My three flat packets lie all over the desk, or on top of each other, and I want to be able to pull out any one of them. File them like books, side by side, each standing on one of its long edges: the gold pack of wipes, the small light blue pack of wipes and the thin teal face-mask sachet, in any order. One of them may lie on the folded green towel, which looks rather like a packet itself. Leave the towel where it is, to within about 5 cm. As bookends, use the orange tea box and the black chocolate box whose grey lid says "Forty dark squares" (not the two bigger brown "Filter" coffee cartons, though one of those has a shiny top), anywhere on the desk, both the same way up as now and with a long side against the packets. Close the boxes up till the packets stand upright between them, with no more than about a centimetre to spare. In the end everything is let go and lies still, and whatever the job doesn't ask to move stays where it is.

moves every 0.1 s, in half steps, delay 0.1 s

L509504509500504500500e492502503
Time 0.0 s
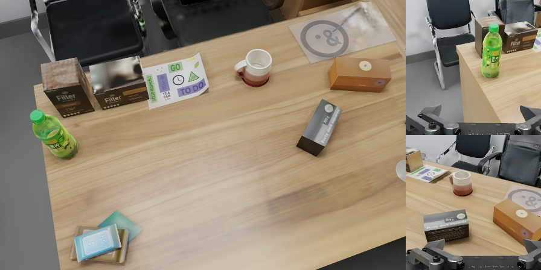C565 R633663336442557558570500571103e645640209 L383664266505558582600502492104e430636131

L533514533498516500500e470508518
L569528560496530500500e439514537
L600536579492544501500e415514555
L623544585490556505500e397508576
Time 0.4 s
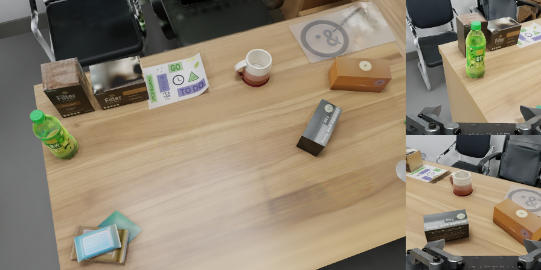C565 R633663336442557558570500571103e645640209 L392669274517560578597502477104e422637136

L636548576485562509500e388498593
L636556554481564516500e389484603
L622558530478566524500e394464613
L600558506474564528500e404446616
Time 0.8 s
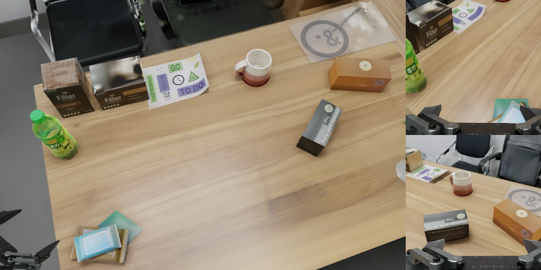C565 R633663336442557558570500571103e645640209 L419681287541572556577504437104e400635155

L563556485471558534500e420430612
L527552470473550538500e439422601
L499542464475542536500e457420585
L485532463477534532500e472426568
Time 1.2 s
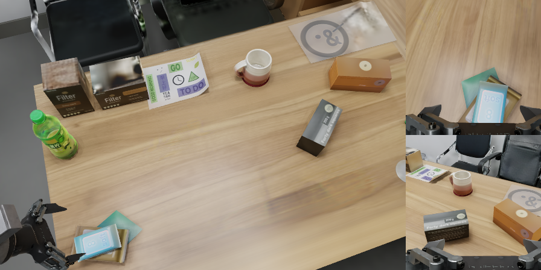C565 R633663336442557558570500571103e645640209 L430693282534592519542503409104e385620178

L476520470482522527500e484442549
L484512481489512515500e492466527
L493504491496506506500e497484510
hold
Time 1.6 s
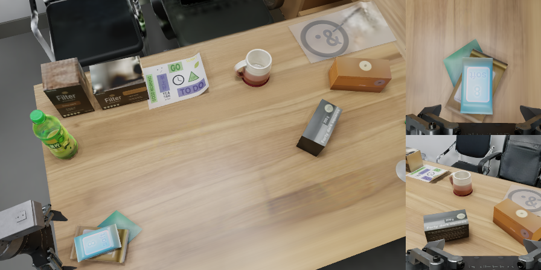C565 R633663336442557558570500571103e646639210 L426696278524597508532500405104e381611186

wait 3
R496502504500498498500e503496506
R483504517501488494500e512488523
R461510533503476488500e522474548
R444516545504466482500e528462569
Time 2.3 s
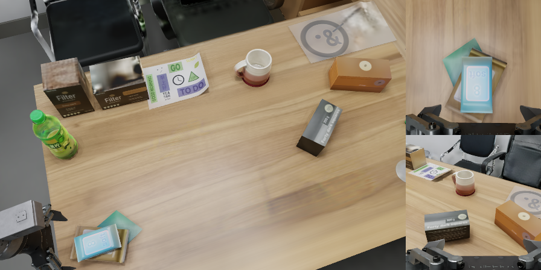C565 R630663338440558555566497575103e647637214 L426696278524597507531500405104e381611186

R430526550502458476500e530452591
R415532553502448472500e529440611
R405540550503440470500e519432626
R404548544503436468500e509426635
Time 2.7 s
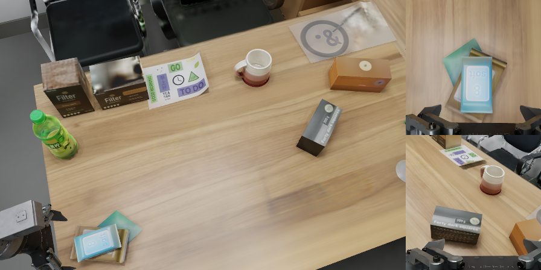C565 R614668349436568536535485592103e652627233 L426696278524597507531500405104e381611186

R407554534503432466500e492422642
R412560525501430466500e476420644
R420560515499428466500e460422645
R431560508497428466500e444426638
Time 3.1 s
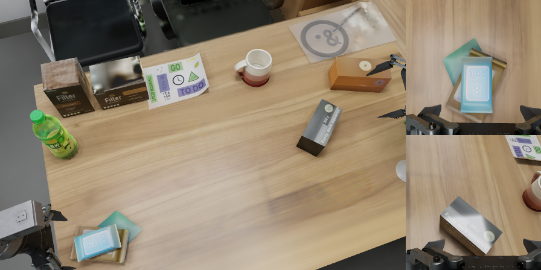C565 R593679356443582506481480596103e650611262 L426696278524597507531500405104e381611186

R447550506499432468500e433428625
R457542506499436470500e424438610
R472538504498442472500e422446596
R478530502496450476500e425456578
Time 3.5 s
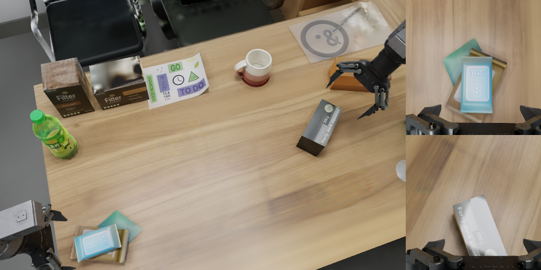C565 R582688357467593482434490574103e636598287 L426696278524597507531500405104e381611186

R488522501496460480500e435466561
R494514503497472486500e450476542
R500510502499484490500e472488524
R504506502500494496500e489496509
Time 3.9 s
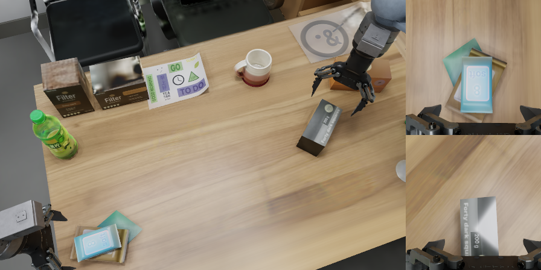C565 R578692358484595474416501554103e624591299 L426696278524597507531500405104e381611186

hold
hold
hold
hold
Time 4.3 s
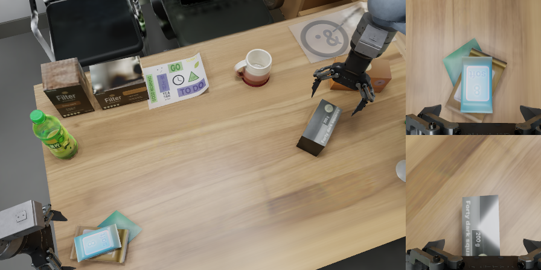C565 R578693358486595473415502553103e623590300 L426696278524597507531500405104e381611186

R500514498500500500495 L504512502500500500481
R500526496500498500495 L506526504500500500481
R501550492 L510550503500500498486
R501566490 L514566505
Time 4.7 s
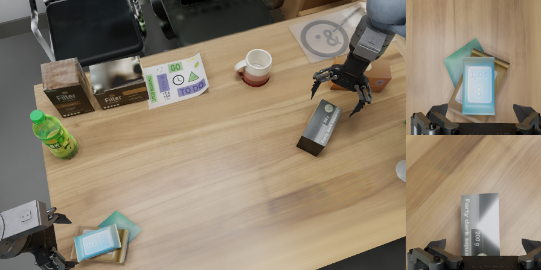C565 R578697358485596474415501552099e623592300 L427701279524597509531501405085e381609189

R501546488 L510546499
R501538490e489506511 L506540497
R497544494e489510513 L510552505
R501542490 L508546499e497476538
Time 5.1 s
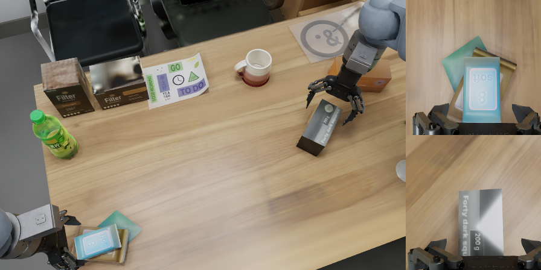C565 R578706357485595474415501552099e622594302 L429710280524597509531501405085e380605193

R501528490 L502528494
R498512496498498498460 L500510500500500502460
R500504498498498498460 L502502502500500500460
R500502500500500500460 L502502498498500500468
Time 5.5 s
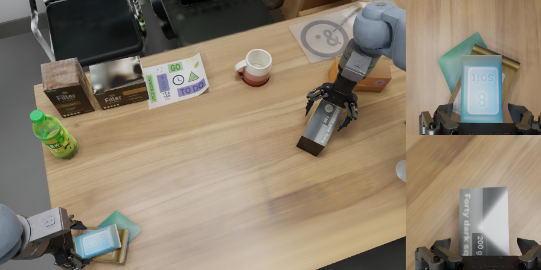C565 R578710356486595473414502552079e621595303 L429715280524597508531500405065e380602198

R502502498500500500476 L500502498500500500487
R500502498500500500484 L500502498500500500493
R500502498500500500487 L502500498500500500493
R500502498500500500487 L502500500500500500493
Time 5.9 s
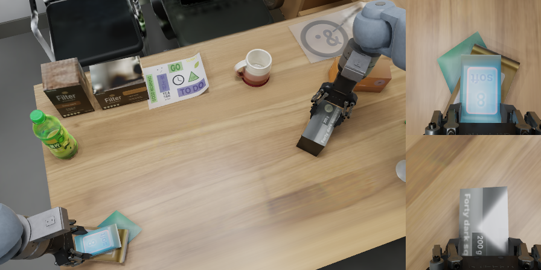C565 R578710356486595473414502551059e620595303 L429715280524597508530500405050e380602198

R500502498500500500487
R500488498 L500490498
R500474498 L500480498
R492450497 L500468502
R484434497 L500464504
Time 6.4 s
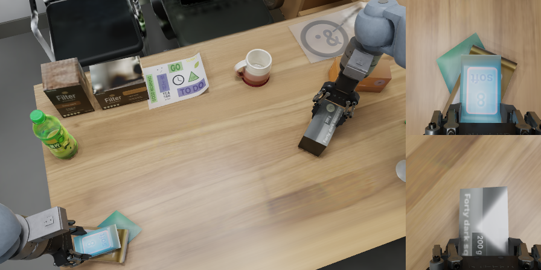C565 R578707355487595473414503551059e621594302 L430712279524597507530499405050e380603197

R482446496 L501472506
R478458494 L501480506
R477464490 L500484502
R477466492 L500486504
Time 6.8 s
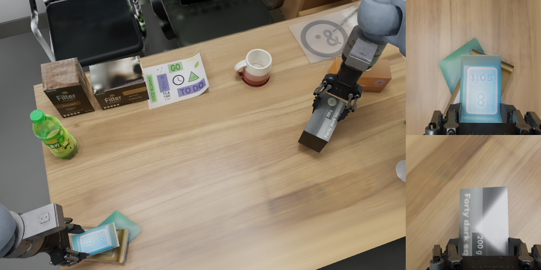C565 R575698353487595473414503552059e623590300 L430708279524597507530499405050e380603194

R480472494 L500488504
R484476495 L500488502
R488482497e490476499 L500492502e502488500
R488486499e488474499 L500494504e502486504
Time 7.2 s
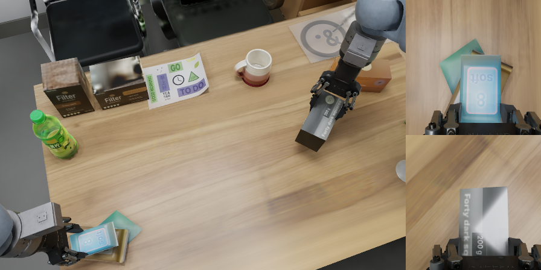C565 R572693352486595473414503552059e623588299 L430706280524597507531500405050e380604194

R492488497 L500496502
R490488497
R490488497
R490490497
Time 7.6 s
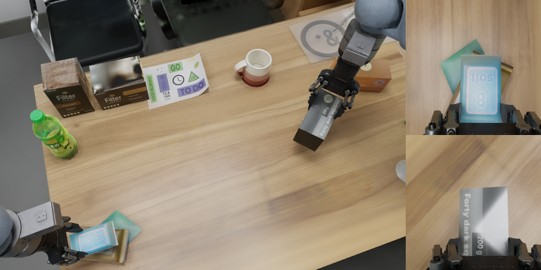C565 R570691352486595473414502552059e621585299 L430705280524597507531500405050e381602194

R490490497
R492492497e488480501
R496494500e490482501 Le502488504
R500496500 Le502488504
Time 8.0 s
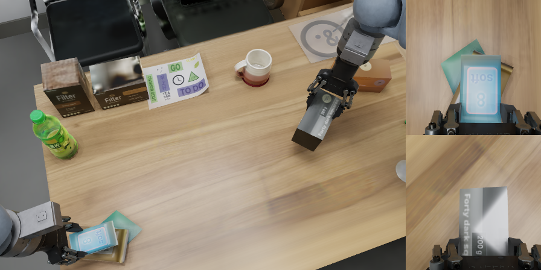C565 R569690351486595473414502552059e621583299 L430705280524597508531500405050e381602194

hold
hold
hold
hold
L502500500500498498490e500496502
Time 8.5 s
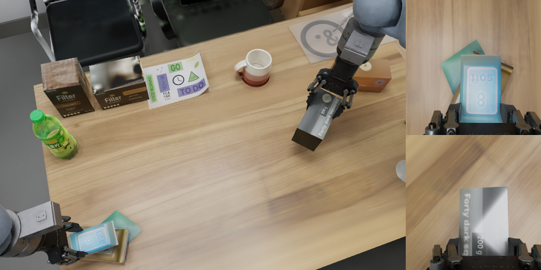C565 R569689351486595473414502552059e620582299 L430705280524597508531500405050e381601194

L510498505501496494490e500496500
L519494510503494490490e500498498
L531490513505490486490e501500494
L539486515506488482490e501500492
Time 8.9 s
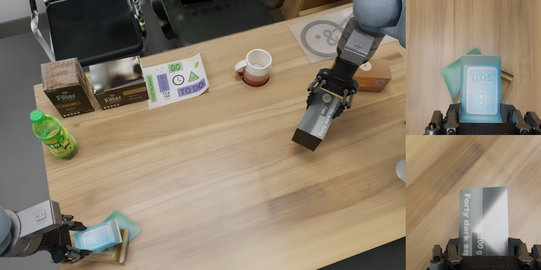C565 R569689351486595473414502552059e620582299 L434704281530595511535500406050e381600194

L548482520506484478490e501500492
L550478526506480476490e501500490
L552472528506478474490e501502488
L551468534508474473490e503502486
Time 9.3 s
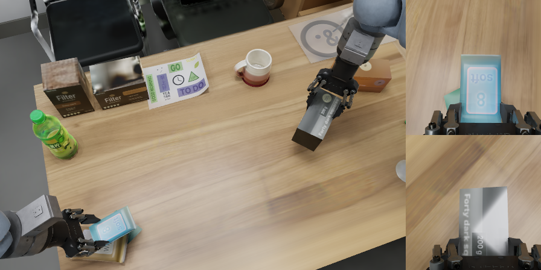C565 R569689351486595473414502552059e620582299 L443700286542589518545497411050e381600192

L547464538507470470490e503502484
L541462540505466470490e503502484
L533460543505464470490e503504484
L527460542503464470490e503504486
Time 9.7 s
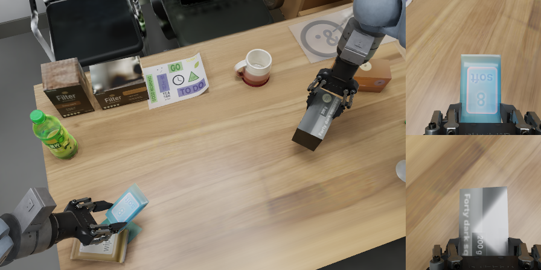C565 R569689351486595473414502552059e620582299 L453692294554577533563489423050e382601190

L518464544498460472490e503506488
L509468541496460472490e501506488
L503474534494460473490e503506486
L495480534492460475490e501508488
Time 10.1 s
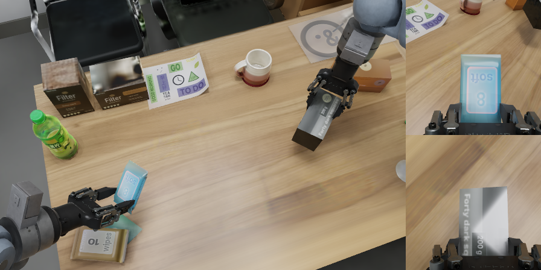C565 R569689351486595473414502552059e620582299 L456685303557566549579472445050e382601187

L494486526490462475490e501508490
L488494521486462477490e501508490
L487500515484466479490e501508492
L489504509486470481490e501508492
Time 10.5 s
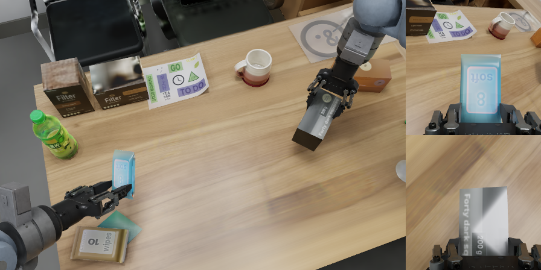C565 R569689351486595473414502552059e620582299 L454683309552561559584452475050e382603185

L490508503485472483490e501506492
L492508499485476485490e501506494
L494508498487480489490e500506496
L496510496489486491490e500506498
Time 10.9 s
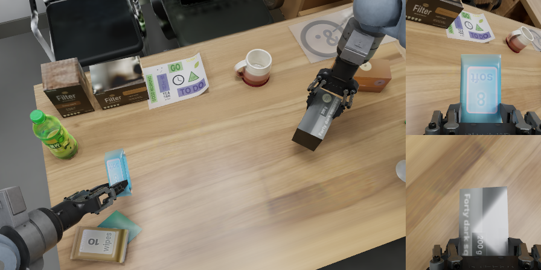C565 R569689351486595473414502552059e620582299 L452685309548562562582442494050e383604184

L498508496491490493490e500504498
L498506498494492496490e500502498
Le500502498
hold
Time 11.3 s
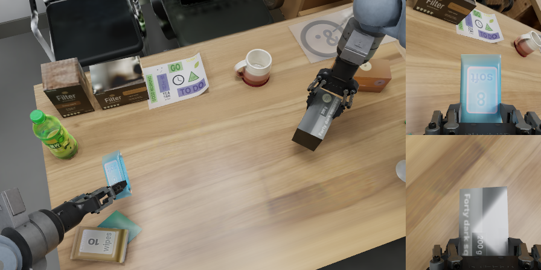C565 R569689351486595473414502552059e620582299 L451686308547563562579439503050e383604183

hold
hold
hold
hold
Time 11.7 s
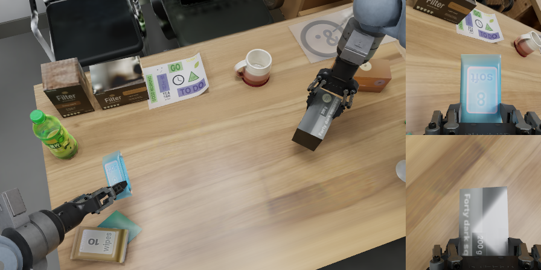C565 R569689351486595473414502552059e620582299 L451686308547563562579439503050e383605183

R482498498500502502490e496498502
R434496494499508510490e487494509
R370492489498516520490e473488516
R319486477496522526490e460482523
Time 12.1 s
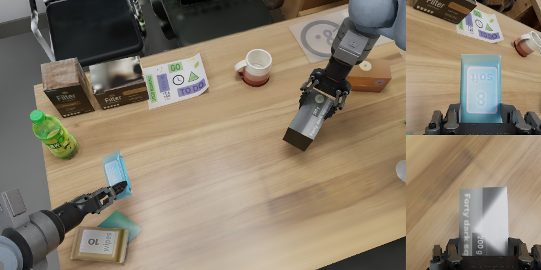C565 R560689351480594474417498556059e618581300 L451686308547563562579439503050e383605183

R292484464494528528490e450480526
R281484453492534527490e442478527
R288492442488540521490e433476528
R311506432487542511490e425478528
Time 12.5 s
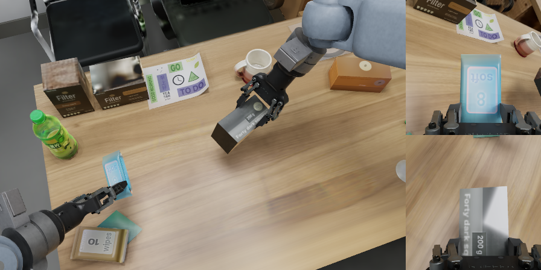C565 R517684345455587479436485576059e608577305 L451686308547563562579439503050e383605183

R348522423486542501490e424480526
R389540416487540491490e424482524
R431556412490534479490e424486520
R470564409492528471490e428488516
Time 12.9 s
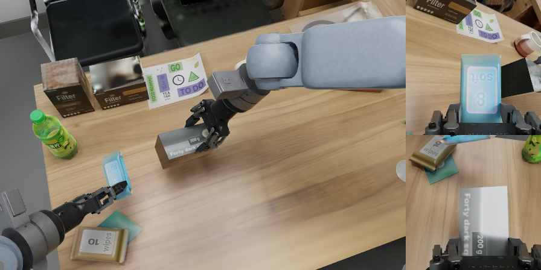C565 R487691330452587489468495595059e591572310 L451686308547563562579439503050e383605183

R499562414495522469490e437490511
R519554423496514472490e447494508
R525542440500508478490e461496505
R517524461501504486490e476498504
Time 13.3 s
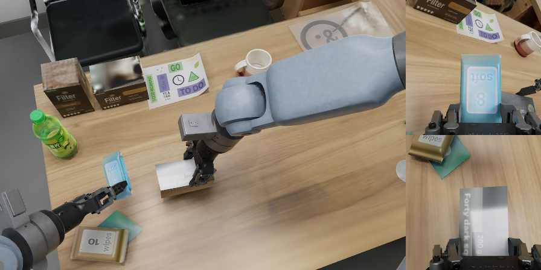C565 R489702315468595492481501598059e580570312 L451686308547563562579439503050e383605183

R508510481499500494490e490500501
R499502494
hold
hold
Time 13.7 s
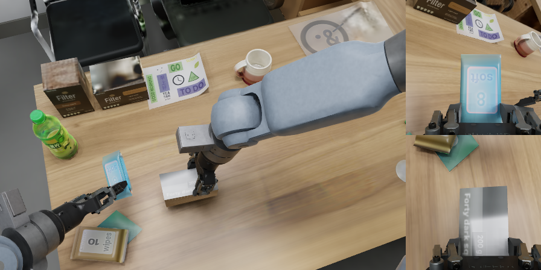C565 R490703313471595492481503598059e578570312 L451686308547563562579439503050e383605183

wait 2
R498508500
R498514500
R500522500e472494500
R502528502e468494501
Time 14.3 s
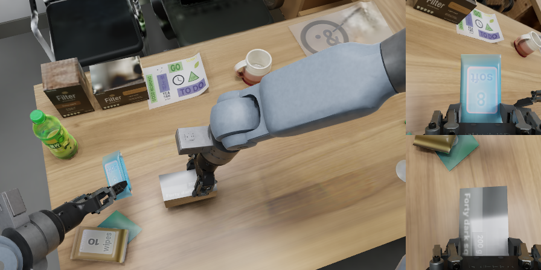C565 R489705312470595491481503598059e576571313 L451686308547563562579439503050e383605183

R506528504
R502526504
R502520498
R502514500
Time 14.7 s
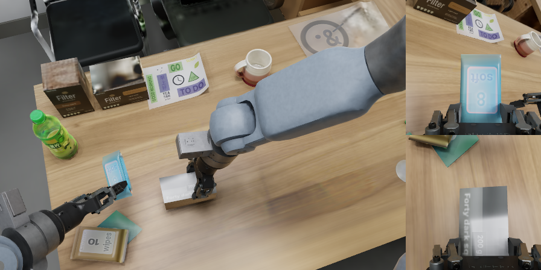C565 R490710313471595492481503598059e573572314 L451686308547563562579439503050e383605183

R502506502500500500527
R502504502500500500526
R502504500500500498520
R504504500500500498506
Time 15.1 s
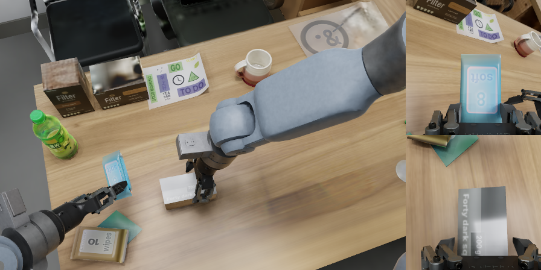C565 R489710313470595492481502598081e572572314 L451686308547563562579439503050e383605183

R504504498
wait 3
R502484500
R500470500
R496440502500502502500
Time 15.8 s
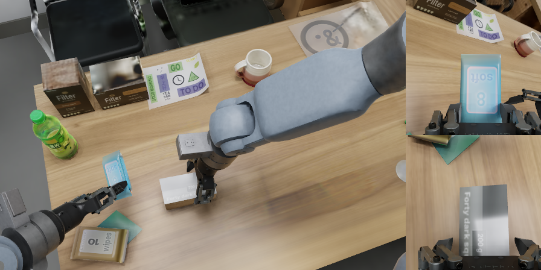C565 R490709313472596492481503598084e573570313 L451686308547563562579439503050e383605183

R494420501500504504500
R486424503495512508500e521448466
R482440500491518511500e516462471
R482462502491522513464
